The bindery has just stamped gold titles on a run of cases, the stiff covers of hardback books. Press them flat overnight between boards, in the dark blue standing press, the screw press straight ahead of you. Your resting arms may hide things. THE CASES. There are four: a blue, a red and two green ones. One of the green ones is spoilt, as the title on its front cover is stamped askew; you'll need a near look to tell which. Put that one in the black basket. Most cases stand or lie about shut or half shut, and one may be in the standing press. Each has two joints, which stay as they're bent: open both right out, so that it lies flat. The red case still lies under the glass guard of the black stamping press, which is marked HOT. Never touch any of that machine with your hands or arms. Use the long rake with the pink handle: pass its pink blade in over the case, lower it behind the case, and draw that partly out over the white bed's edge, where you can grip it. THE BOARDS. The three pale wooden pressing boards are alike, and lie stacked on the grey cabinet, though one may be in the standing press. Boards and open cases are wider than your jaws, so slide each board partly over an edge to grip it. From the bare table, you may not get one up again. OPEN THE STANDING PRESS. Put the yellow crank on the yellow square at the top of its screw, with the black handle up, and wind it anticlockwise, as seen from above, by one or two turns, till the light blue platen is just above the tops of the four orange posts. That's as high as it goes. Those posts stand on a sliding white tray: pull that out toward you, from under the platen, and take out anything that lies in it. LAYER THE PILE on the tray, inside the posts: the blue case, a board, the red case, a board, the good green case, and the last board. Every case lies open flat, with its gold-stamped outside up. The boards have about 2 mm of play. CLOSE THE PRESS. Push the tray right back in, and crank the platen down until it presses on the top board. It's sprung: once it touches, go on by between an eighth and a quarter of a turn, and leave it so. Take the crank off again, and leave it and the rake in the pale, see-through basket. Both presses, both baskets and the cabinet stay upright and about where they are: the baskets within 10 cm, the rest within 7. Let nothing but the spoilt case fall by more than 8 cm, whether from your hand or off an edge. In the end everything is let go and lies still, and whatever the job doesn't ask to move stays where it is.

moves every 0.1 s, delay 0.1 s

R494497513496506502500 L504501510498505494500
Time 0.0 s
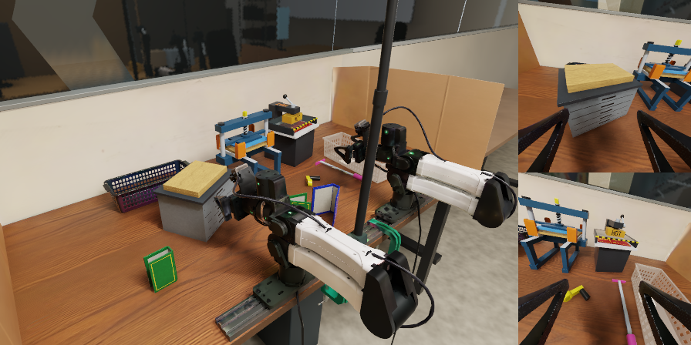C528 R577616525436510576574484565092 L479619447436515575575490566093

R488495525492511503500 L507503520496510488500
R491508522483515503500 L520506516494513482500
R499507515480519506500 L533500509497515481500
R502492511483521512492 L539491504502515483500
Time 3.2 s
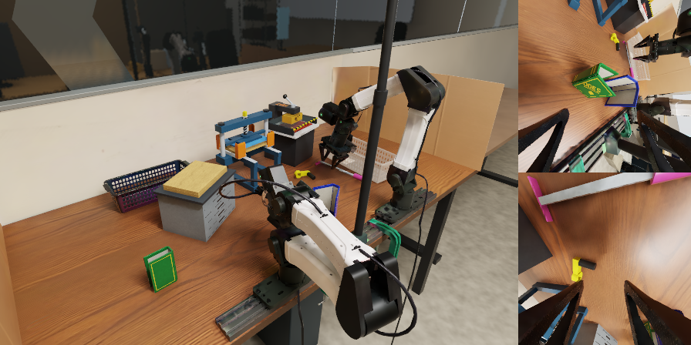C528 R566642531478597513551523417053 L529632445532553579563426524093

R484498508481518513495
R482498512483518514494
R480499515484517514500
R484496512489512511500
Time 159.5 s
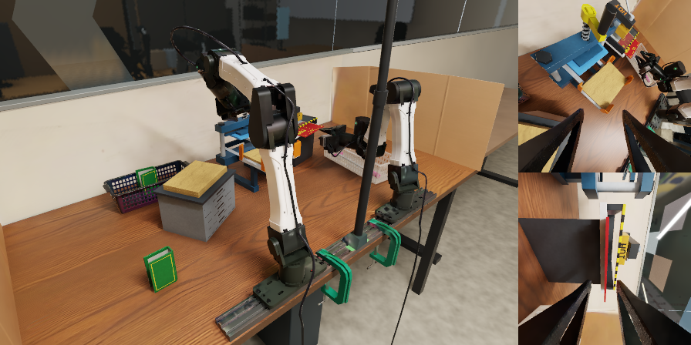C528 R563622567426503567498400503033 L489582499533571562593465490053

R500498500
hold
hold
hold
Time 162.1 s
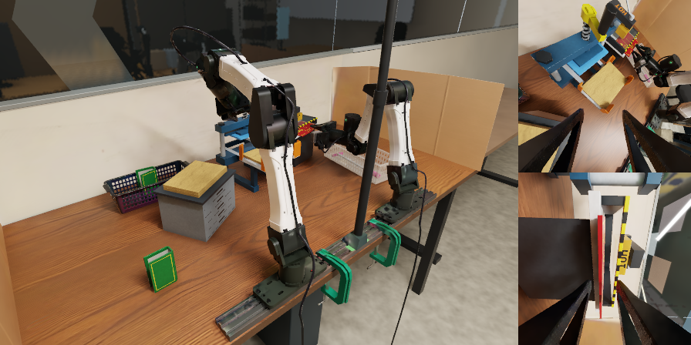C528 R554621574425502567499400501033 L489582499533571562593465490053

hold
hold
R499503498499499500467
R498504497498498499467
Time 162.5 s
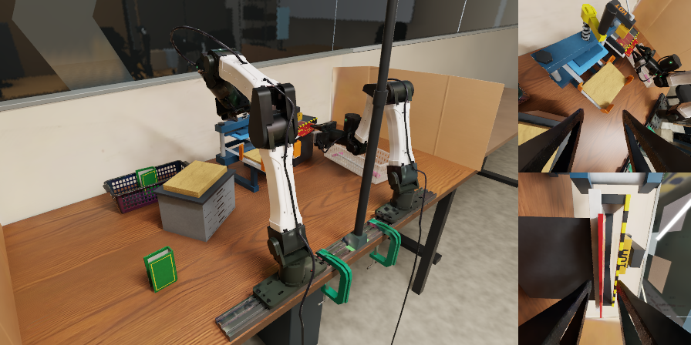C528 R555621574426502567499400501022 L489582499533571562593465490053

R504500493499498499490
R511494488
R518491483501498500500
R523488478
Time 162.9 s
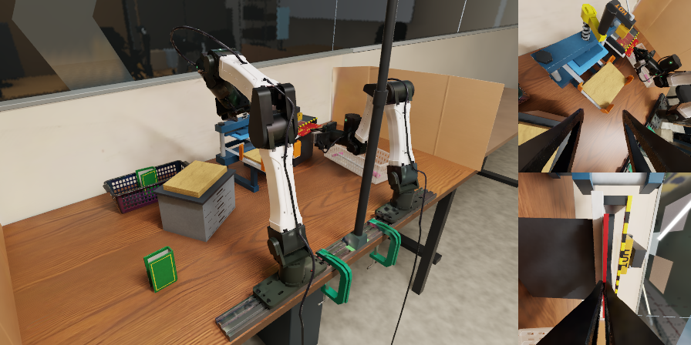C528 R555621573426503567498400503003 L489582499533571562593465490053

R525489478
R525489476
R525494476500498500498
R525496476498498500498
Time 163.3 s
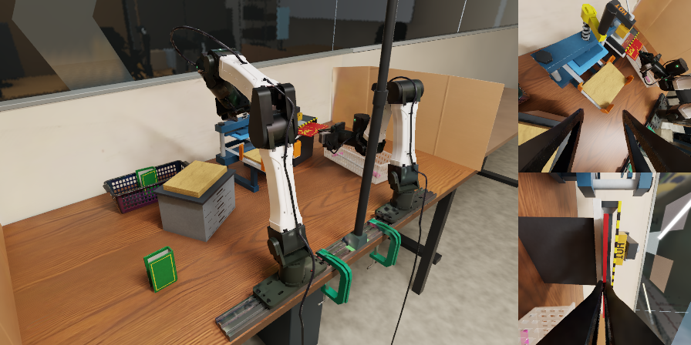C528 R563620568426504567498400504003 L489582499533571562593465490053

R521487481498499500498
R517478485498500500498
R513464489501501500498
R512458491503503501498
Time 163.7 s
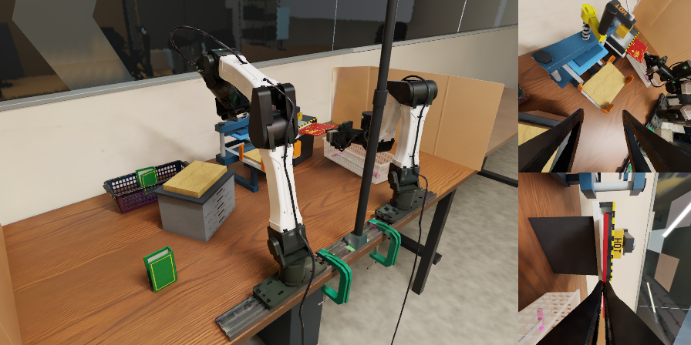C528 R569617564427509568496400509003 L489582499533571562593465490053

R499460485504504501498
R487464480506505501498
R482469479506505501498
R481479478504507501498
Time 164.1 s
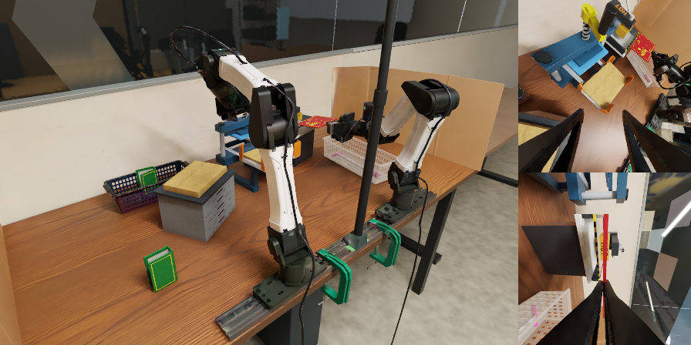C528 R566607558428508568496400508003 L489582499533571562593465490053

R480487478503508500498
R478490475502509500498
R491495485501509500498
R492494486502509501498
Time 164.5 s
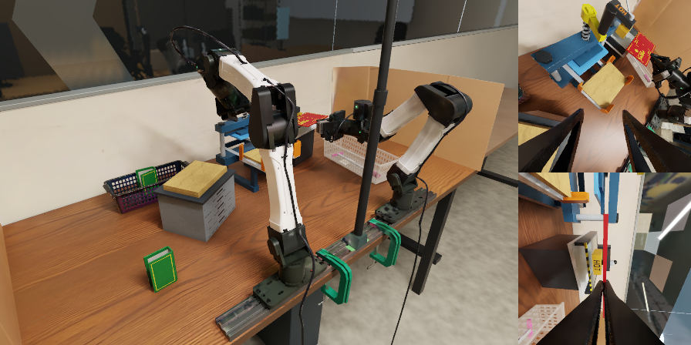C528 R555603549428507570495400505003 L489582499533571562593465490053

R488494482501509501498
R480493474501507502498
R489491484502508502498
R490489486501509503498
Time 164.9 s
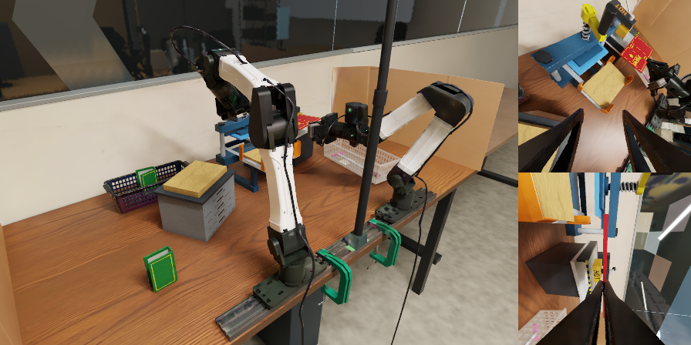C528 R547603541430508571494400505003 L489582499533571562593465490053

R485487484501508503498
R477486478501507503498
R485488487501507503498
R485489488500508503498
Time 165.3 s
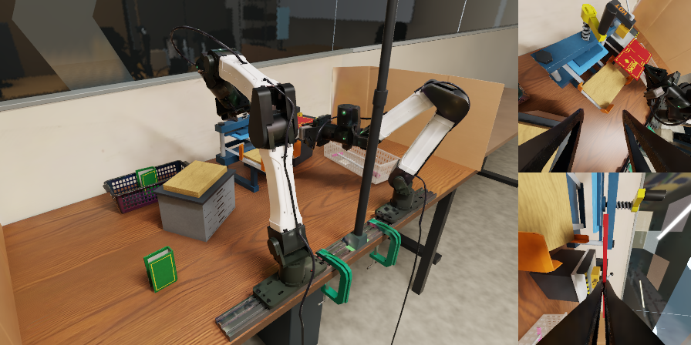C528 R539601533432507573493400504003 L489582499533571562593465490053

R482488485500507503498
R474486478500506503498
R483487485500506503498
R483487485500506504498
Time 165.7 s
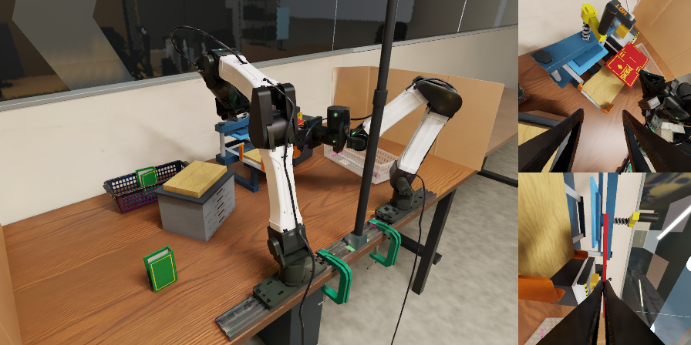C528 R531600526434507575493400503003 L489582499533571562593465490053

R481486483500505505498
R473485477499504506498
R480485483499504507498
R485496490499503507498
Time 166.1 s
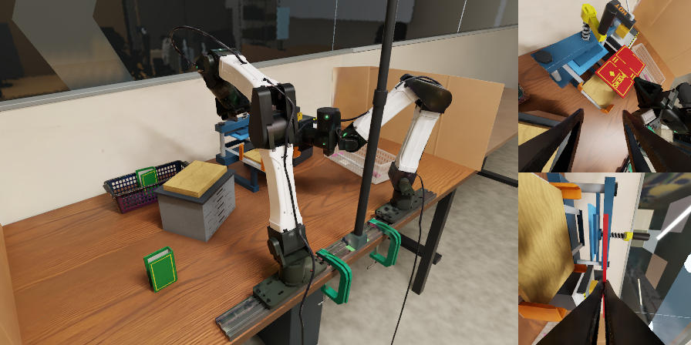C528 R522599519435507576494400503003 L489582499533571562593465490053

R489507496499502505498
R488514496499501503498
R492508496
R496505498
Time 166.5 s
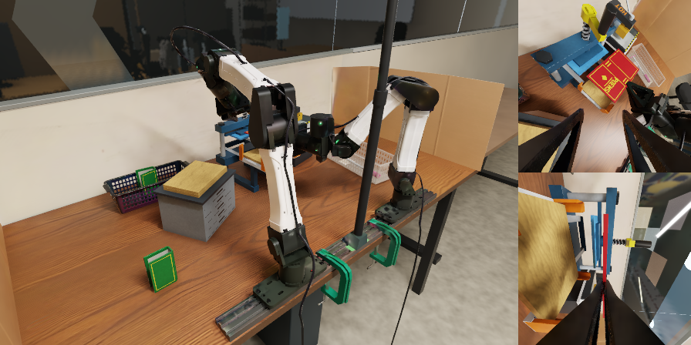C528 R518603517436505577496400504003 L489582499533571562593465490053

R498503501500500503498
R499507502
R500509502499500500498
R501509502
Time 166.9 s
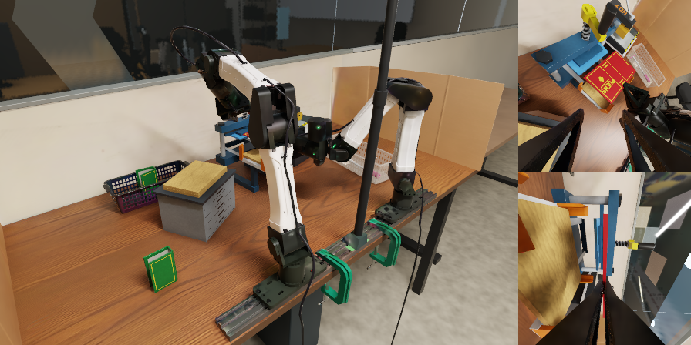C528 R516605516436504577498400503003 L489582499533571562593465490053

R501510502499500499498
R502511503
R502510503
R503507502
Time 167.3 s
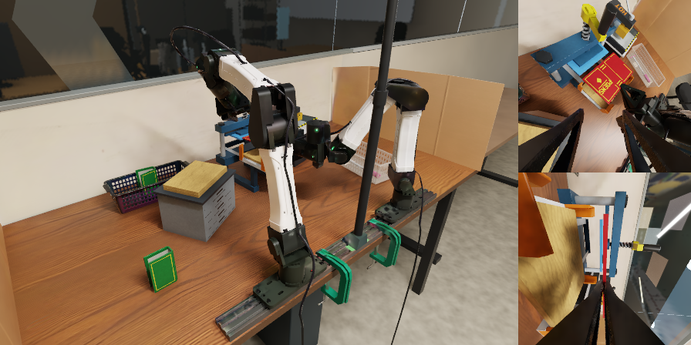C528 R515607516437505577496400504003 L489582499533571562593465490053

R503507502
R504505502
R504505502
R504504502
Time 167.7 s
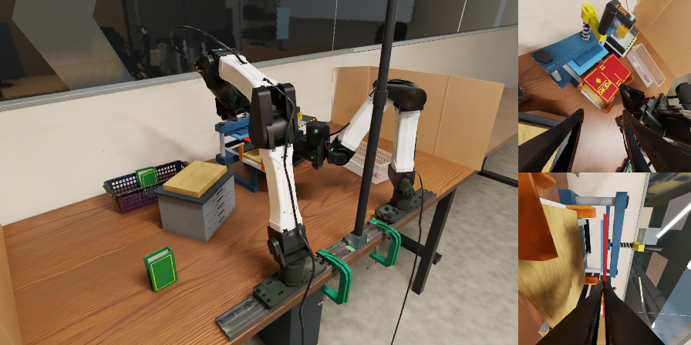C528 R515608516437505577496400504003 L489582499533571562593465490053

R504504502
R504504502
R503503502
hold
hold
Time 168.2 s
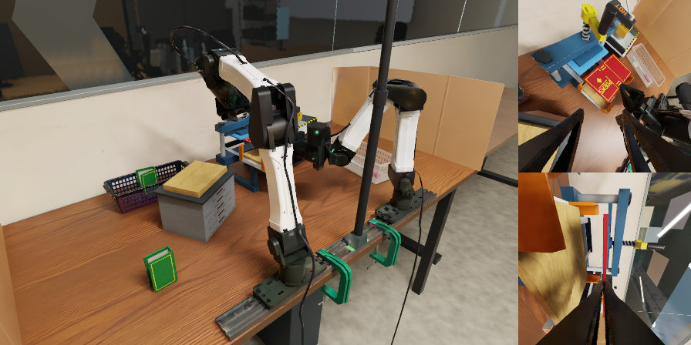C528 R516609517437506577496400504003 L489582499533571562593465490053

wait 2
R501500497
R502501495
R503502493
R504503492
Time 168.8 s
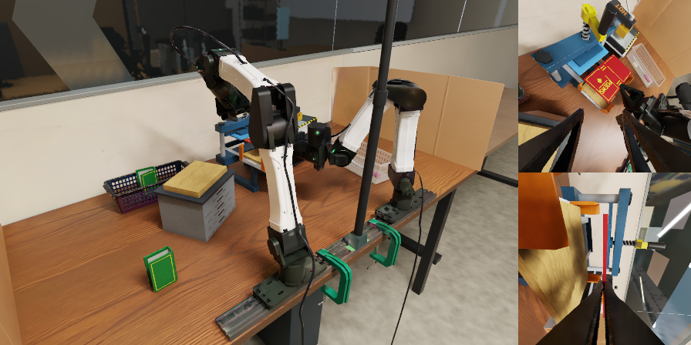C528 R517610517437506577496400504003 L489582499533571562593465490053

R504503490
R503503490
R502501492
R501500494
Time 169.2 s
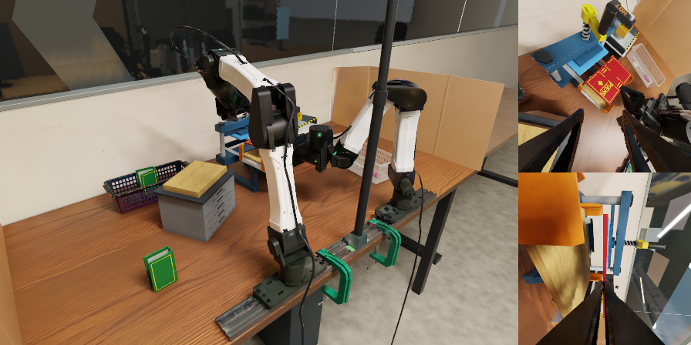C528 R518611515436506577496400504003 L489582499533571562593465490053

R501500495
R501500495
R500500495
R500499495
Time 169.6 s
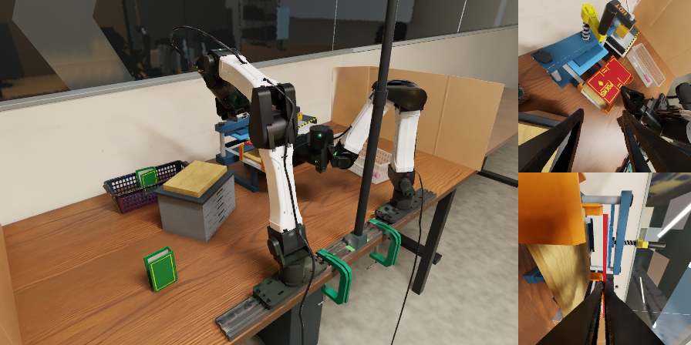C528 R518611515436506577497400504003 L489582499533571562593465490053

R500499497
hold
hold
hold
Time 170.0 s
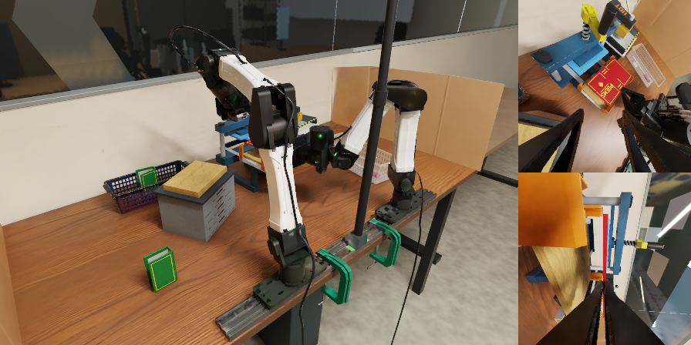C528 R518611514437506577497400504003 L489582499533571562593465490053

hold
R499501500500500502498
R499502500500500503498
R499510499500499500498
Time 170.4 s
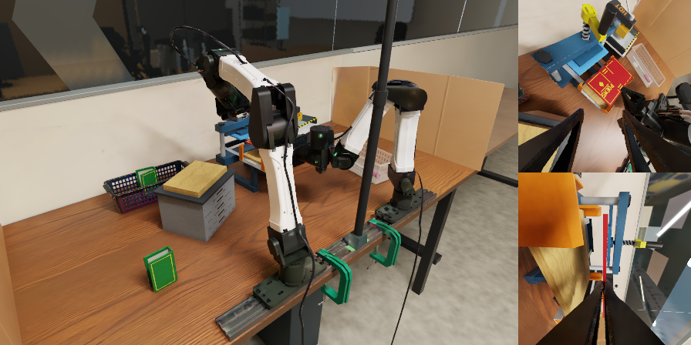C528 R518610514437504577499400504003 L489582499533571562593465490053

R499519498500498495498
R499520498500498494498
R498517498500498495498
R498515499499498496498
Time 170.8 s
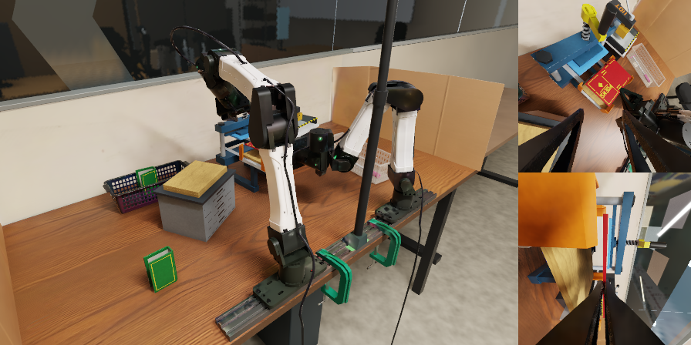C528 R518613514437505577497400504003 L489582499533571562593465490053

R498514501497499496498
R498514502496500496498
R498513503495500497498
R497506503496500499498
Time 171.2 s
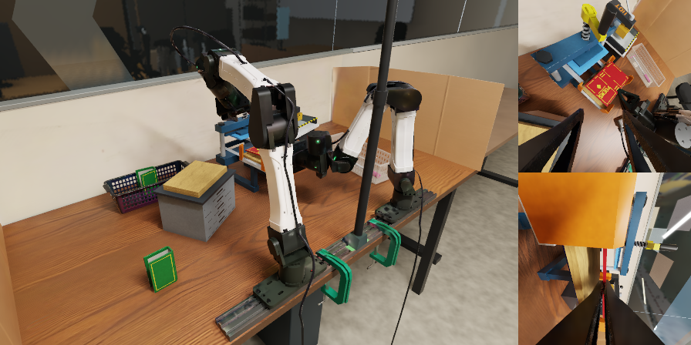C528 R518618514437510577492401507003 L489582499533571562593465490053

R496502503
R496498503
R496497503
R495497502
